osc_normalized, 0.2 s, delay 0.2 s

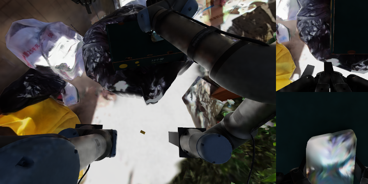R 613 -78 574, 0 8 -100, 47 -88 -7, 72. L 474 194 857, 0 8 -100, 24 -97 -8, 0. Camera 72 -2 1202, 27 3 -96, 3 -100 -2

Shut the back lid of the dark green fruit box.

[-0.005, -0.010, 0.100, 0.000, 0.000, 0.000, -1.00, 0.000, 0.000, 0.000, 0.000, 0.000, 0.000, 1.00]
